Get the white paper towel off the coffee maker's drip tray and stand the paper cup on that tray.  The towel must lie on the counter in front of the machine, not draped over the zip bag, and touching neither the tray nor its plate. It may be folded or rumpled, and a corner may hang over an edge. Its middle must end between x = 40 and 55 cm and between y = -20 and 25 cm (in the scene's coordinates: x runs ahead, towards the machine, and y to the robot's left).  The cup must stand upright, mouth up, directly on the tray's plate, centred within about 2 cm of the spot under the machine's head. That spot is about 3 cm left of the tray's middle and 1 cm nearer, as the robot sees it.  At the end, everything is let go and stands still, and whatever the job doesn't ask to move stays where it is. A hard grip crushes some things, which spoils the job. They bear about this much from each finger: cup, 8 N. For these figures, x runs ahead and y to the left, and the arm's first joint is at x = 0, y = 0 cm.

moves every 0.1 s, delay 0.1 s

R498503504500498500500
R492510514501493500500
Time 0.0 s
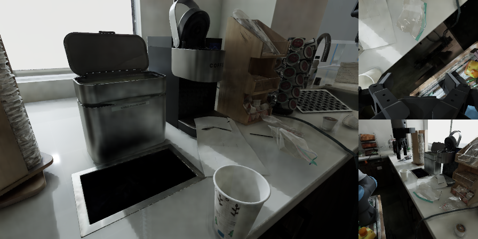C524 R592505331499600497599501487085

R483522530501486501500
R472538547502477502500
R459557561503468502500
R447575570504460503500
R436592573504454503500
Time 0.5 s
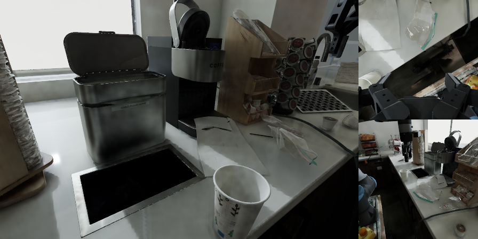C524 R585514344498600499600502508085

R448576555503463502500
R442586551504461502500
R438595544504458502500
R432607539505454502500
R445587527504463501500
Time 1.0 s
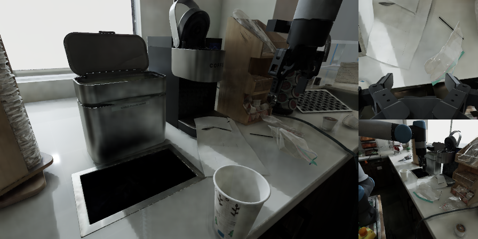C524 R567540362495600503587503549085

R445591520504463501500
R448589512504464501500
R450589506504465501500
R456581501503468501500
R467564498502475501500
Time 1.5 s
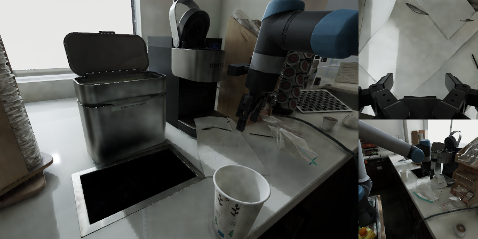C524 R550566368492600505562501578085

R478544496501483500500
R488527496501490500500
R494515496500495500500
R497509496
R499506496
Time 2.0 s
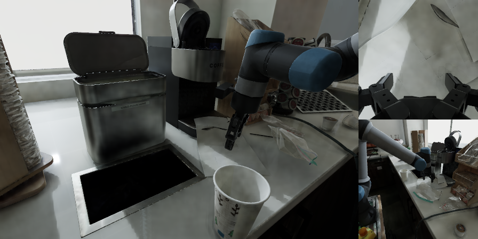C524 R545576368491599506551499586085

R500505496
R500504497
R500502498
hold
hold
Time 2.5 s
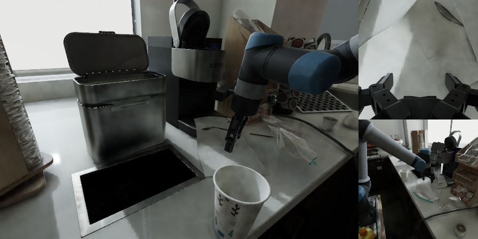C524 R545577367491599505550500587085

hold
hold
R500500500500500500460
R500501500500500500460
R501502500500500500460
R501503500
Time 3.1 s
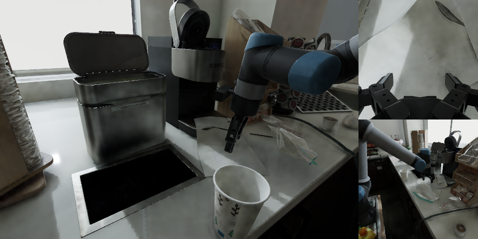C524 R545578367491599505550500587074

R501504500500500500460
R501504500500500500465
R501504500500500500479
R501504500500500500479
R501504500500500500486
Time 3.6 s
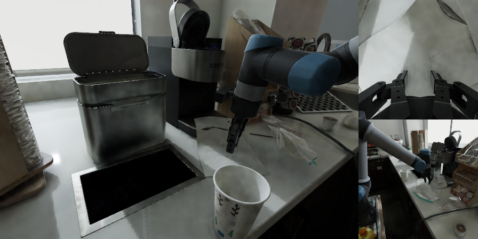C524 R545579366491600505550500587027

R501504501
R501504501
R501504501
R501504501
R501504501
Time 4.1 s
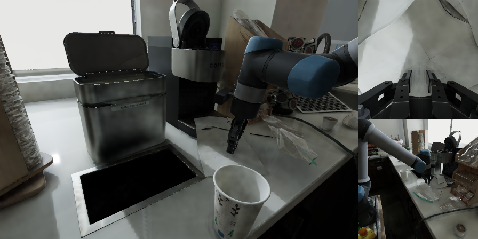C524 R545580366491600505550500587023

R501504501
R501505501
R501505501
R501505501
R500505501
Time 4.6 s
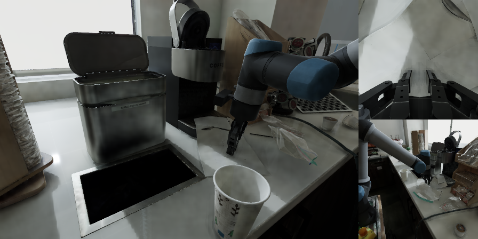C524 R545581366491600505550500587023

R501505501
R500500500
hold
R500499499
R500498499
R500497500
R500497500
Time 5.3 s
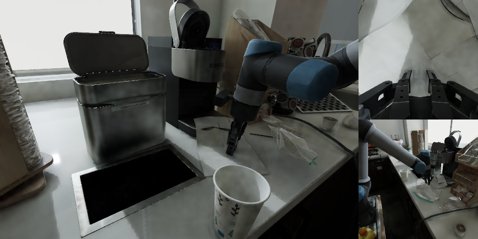C524 R545581366491599505550500587023

R500497501
R500500501
R500503501
R503503496501497500500
R506503491501493500500
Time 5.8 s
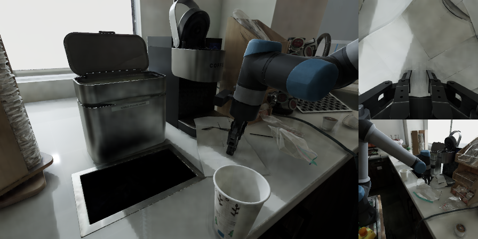C524 R545581366491600505550500587023

R509503487501491500500
R511503482500489500500
R513503479500488500500
R513503479499488500500
R514503478499487500500
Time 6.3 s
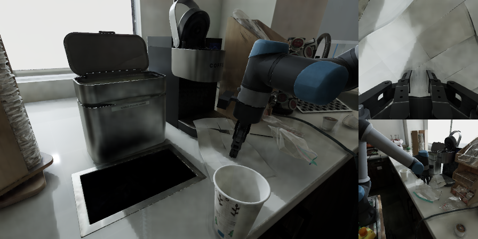C524 R547581362490599505540499592023

R514503477499487499500
R514503478499488499500
R514503478499488499500
R514503478500487499500
R513503479499488500500
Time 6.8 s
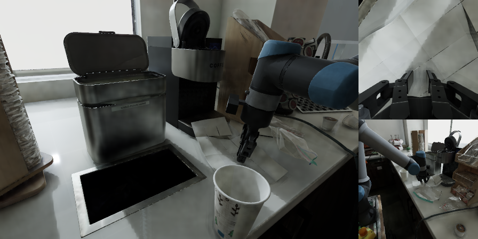C524 R550581356490599504528499596024

R513503478499487500500
R513503477499487500500
R513503478499488499500
R513503477499487499500
R514503477499487499500
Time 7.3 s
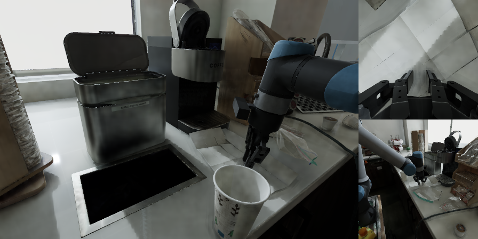C524 R553581350489599502514499599024

R513503478499488499500
R511502483499491499500
R508502488499494499500
R505493491499496504500
R502485492499496508500
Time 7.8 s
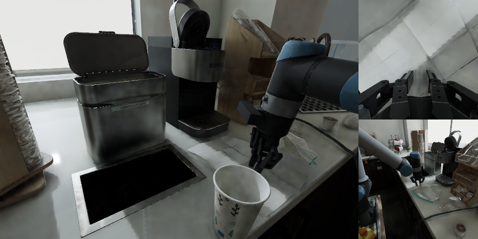C524 R556581345489599501504499600024

R499477489500495513500
R496472487500494517500
R492468481500493521540
R489465476500492524540
R486461469499491527540
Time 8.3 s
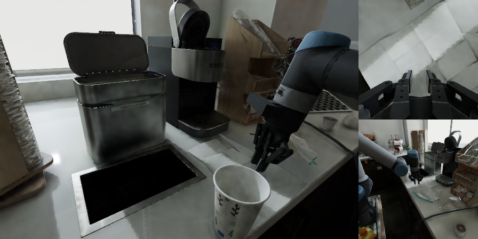C524 R554574341473596499498500600023

R483458464499490529540
R486466471499492523540
R490476479499495516536
R495486489500497509521
R498492495500499504521
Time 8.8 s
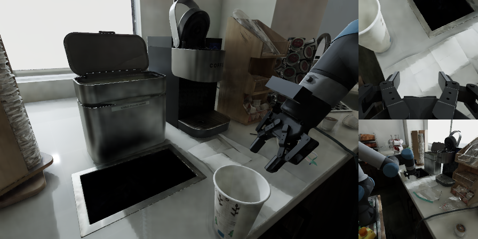C524 R550564332452587495489500599070

R500496498500500502515
R501498500
hold
hold
hold
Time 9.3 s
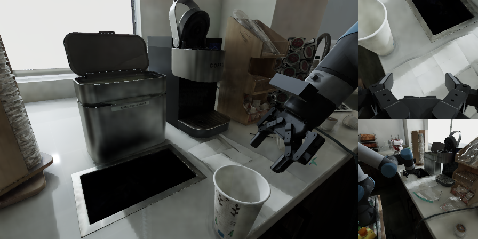C524 R550563332450586494489500599084

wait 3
R498503496499498501500
R493509486497494506500
R486516472493489513500
R479522457489484522500
R473522447487482531500
R470518442487483538500
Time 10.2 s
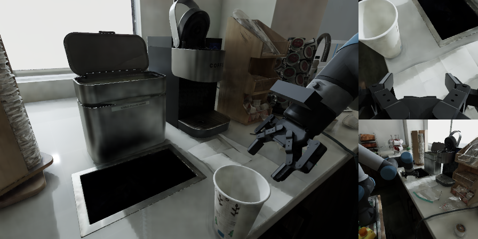C524 R547567325441579484479504598084

R470509445488487542500
R473501452491492543500
R478495463493496539500
R484493475496499530500
R490494486497501520500
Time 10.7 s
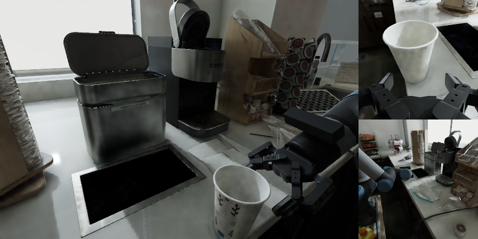C524 R538569310417547469466502594084

R495496493498501512500
R498498497499501506500
R499499498499500503500
hold
hold
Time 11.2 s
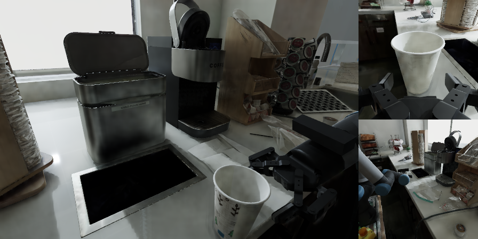C524 R537568308413538469467500594084

hold
hold
hold
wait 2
R495502499
R490504497
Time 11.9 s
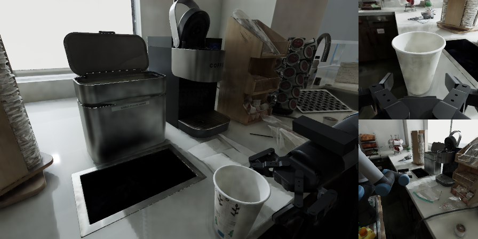C524 R537568308413537469466501594084

R485506494
R481507492
R479508490
R478508489
R478508489
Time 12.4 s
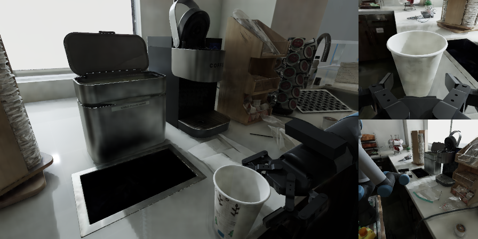C524 R532570307413538469467500594084

R478508489
R484506491500500501489
R489504492500500501489
R494502494500500501489
R497501496
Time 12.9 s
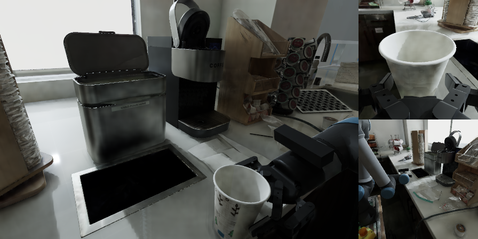C524 R527572305413537469467500594077

R498501497
R499500497
R499500498
hold
hold
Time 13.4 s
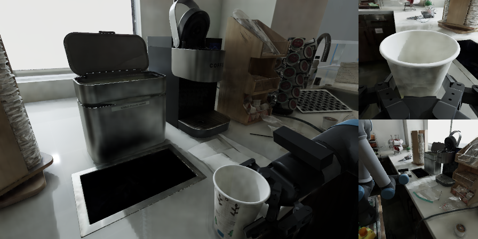C524 R527572304412537469467500594074

hold
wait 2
R501489500
R501478500
R501456500
R501436501
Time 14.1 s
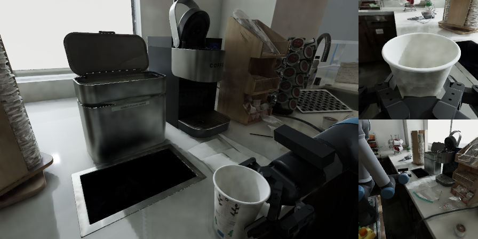C524 R527569303413537469466501594074

R500444502
R500457502
R500474502
R500486502
R500493502
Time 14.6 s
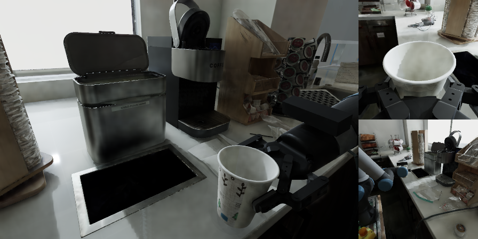C524 R527556303413537469466500594074

R500497502
hold
hold
R501502501
R501502501
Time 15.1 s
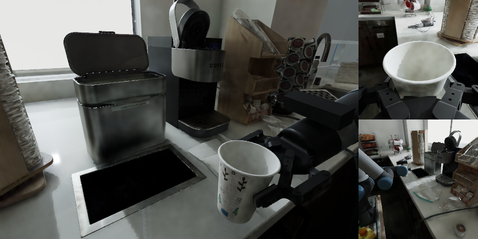C524 R527555304412537469467500594074

R501502500
R500502500
hold
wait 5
R498499504500505499500
R496499510500510499500
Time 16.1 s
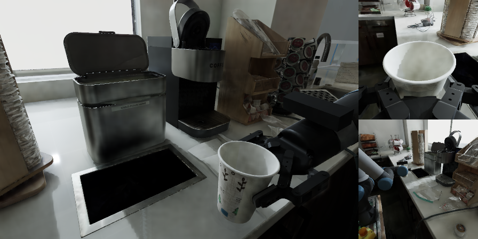C524 R527555304412537469467500594074

R494499516500514499500
R493498520500517499500
R492498522500519500500
R493498520500517500500
R493498520500517500500
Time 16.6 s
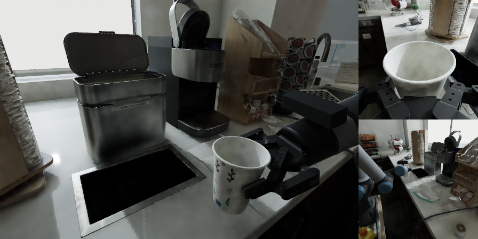C524 R525555310409538484482500598074

R493498521500516501500
R493498522500516501500
R493498523500516501500
R493498524500517500500
R493498525500517500500
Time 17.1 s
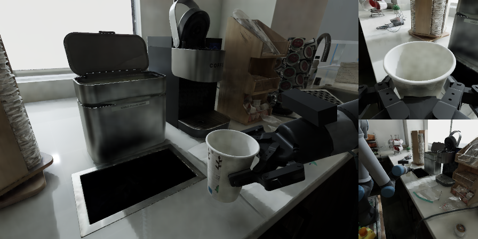C524 R523555316408538499499500600074

R493497525500517500500
R494497525500517500500
R494497526500517501500
R494497526500517501500
R494498526501517501500
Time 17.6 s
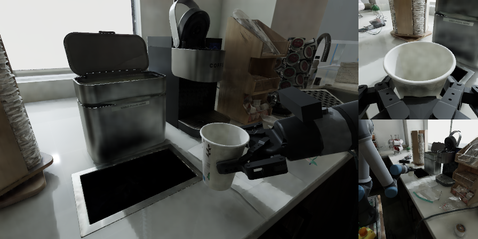C524 R521555323409538516517501598074

R494498526501517500500
R494498526501517500500
R495498526500517500500
R495497526500517500500
R496497526500517501500
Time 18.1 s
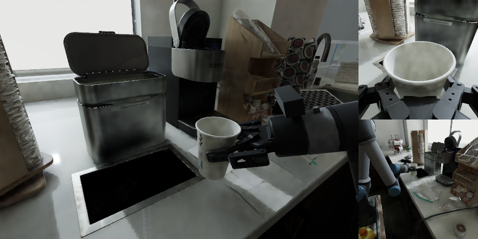C524 R520554331413539532535500594074

R496497526500517501500
R496498526501517501500
R496498526501517500500
R496498526501517500500
R497498526500517500500
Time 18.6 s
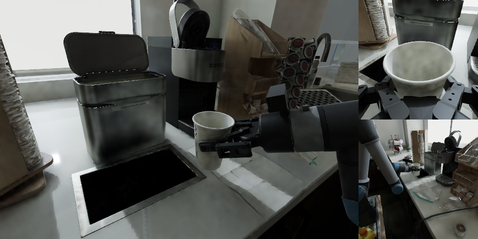C524 R519554339420538547551500586074

R497498526500517500500
R497498526500517500500
R497498526500517500500
R498499520500513500500
R498499520500513500500
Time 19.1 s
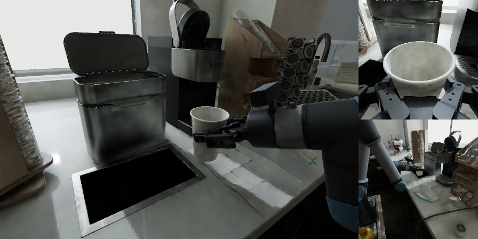C524 R518554346430538560565500576074

R499499521500513500500
R499499523500514500500
R499499525500515500500
R499499521500512500500
R499499521500512500500
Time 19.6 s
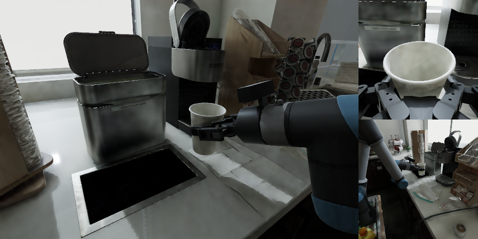C524 R518553353439538570576500566074

R499499521501513500500
R499500523501514500500
R499500524500515500500
R499500521500513500500
R500500522500513500500
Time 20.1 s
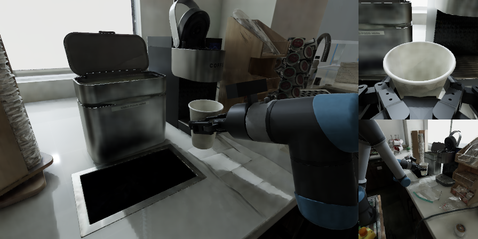C524 R518553359450538578584500554074

R500499522500513500500
R501499524500513500500
R501499525500514500500
R501499522500513500500
R501500523500513500500
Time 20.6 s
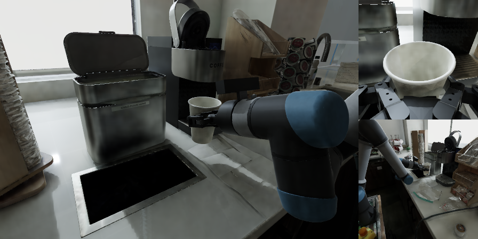C524 R519553366461538584591500542074

R501500523500513500500
R502500524500513500500
R502500524500514500500
R502500523500513500500
R502500523500513499500
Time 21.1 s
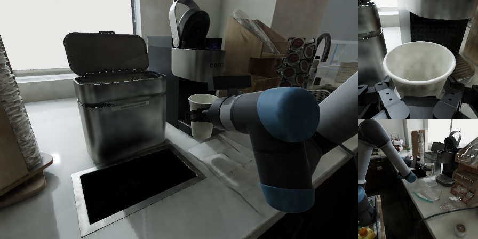C524 R520553373473538589596500529074

R503500523500513499500
R503500524500514499500
R503500525500514500500
R503500523500513500500
R503500523500513500500
